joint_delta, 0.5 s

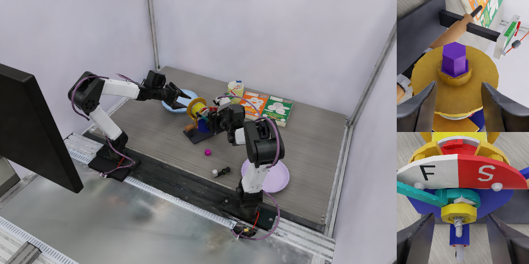R joints 36 79 30 33 -23 -6, 277 -23 145, 49 84 -25, 87 -50 0, 51. L joints -16 70 36 3 11 -83, 331 137 164, 75 -43 -50, 44 -25 86, 39. Camera -623 -412 1006, 65 33 -69, 45 -89 0

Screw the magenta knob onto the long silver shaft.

R459386501285436388500 L498519507512498500499
